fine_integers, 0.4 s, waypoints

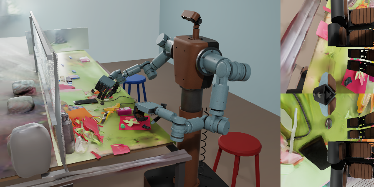R 488 -411 57, 27 -21 -94, -84 -53 -12, 46, tips -73 -72 109, -81 -127 117, -60 -141 115, -14 -82 62, 5 -92 54. L 402 232 141, 7 -3 -100, 65 -76 7, 46, tips -74 76 107, -78 130 113, -56 143 112, -12 82 60, 8 92 53. Camera 946 1615 842, -32 -88 -34, -94 34 0
48815,-41082,5702,26567,-14909,5229,4578,-7254,-7208,10895,-8127,-12695,11677,-5953,-14092,11493,-1428,-8183,6155,538,-9231,5363,40175,23166,14067,28956,10672,839,4640,-7390,7570,10662,-7824,12998,11341,-5596,14328,11239,-1203,8201,6032,829,9157,5307

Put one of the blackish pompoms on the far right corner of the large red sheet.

49159,-41376,5151,26561,-14959,5202,4742,-7238,-7216,10885,-8075,-12585,11649,-5898,-13969,11471,-1428,-8189,6170,535,-9198,5272,40222,23212,14098,28936,10639,998,4959,-7356,7595,10633,-7761,12851,11305,-5552,14217,11221,-1206,8232,6103,829,9150,5288
